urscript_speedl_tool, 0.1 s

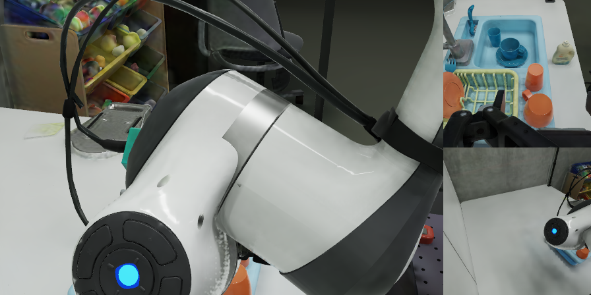R -1 395 456, 14 60 79, 98 2 -19, 88. Camera 640, 0 51 86, 100 0 0

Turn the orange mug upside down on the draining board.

speedl(in_tool([0.000, 0.000, 0.000, 0.00, 0.00, 0.00]), a=5)
rq_move(0)
